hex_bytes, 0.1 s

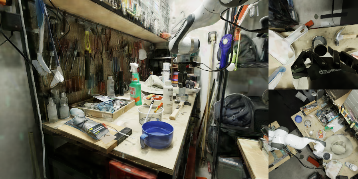R 342 166 936, 1 100 -2, -56 -1 -83, 68. Camera 260, 0 19 98, 100 2 0

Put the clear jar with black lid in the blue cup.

800800800800800800B3C
